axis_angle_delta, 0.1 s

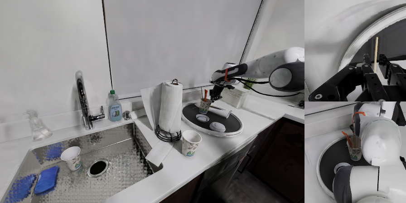R 774 -321 85, 21 -7 -97, -97 12 -22, 21. Camera 143 555 473, 83 -36 -42, -38 -92 5

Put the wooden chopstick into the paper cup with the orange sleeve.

position: -0.1 0.1 -0.7; rotation: 0.97 -0.13 -0.18 0.2; gripper: 2.2
